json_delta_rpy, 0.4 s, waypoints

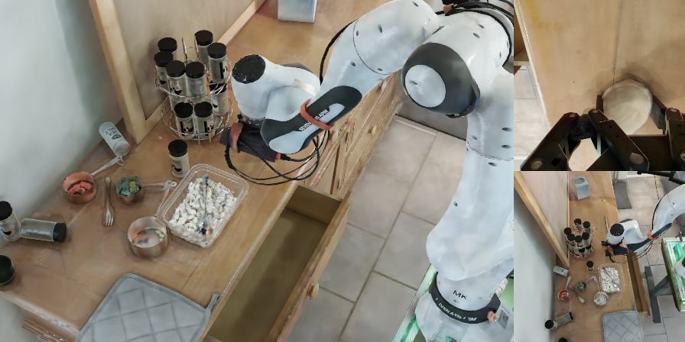R 542 -156 300, 3 -30 -95, 99 11 -1, 53. Camera 20 768 1462, 33 -55 -77, -85 -52 0

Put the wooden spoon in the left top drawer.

{"arm": {"position": {"x": -2.7, "y": -0.3, "z": 1.5}, "rotation": {"roll": -0.4, "pitch": -0.2, "yaw": 0.0}, "grip": 0.15}}
